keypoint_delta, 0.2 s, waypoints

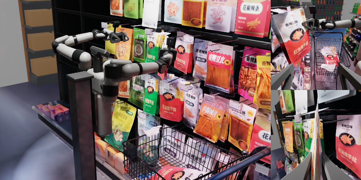R 188 409 1850, -2 -21 98, 99 10 4, 14. L -79 393 2071, 61 5 -79, -79 -1 -62, 69. Base. Camera 1768, 0 34 94, 100 0 0

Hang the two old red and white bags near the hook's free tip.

R490493529514514502486514502 L501501500495498496503499501 B500500503
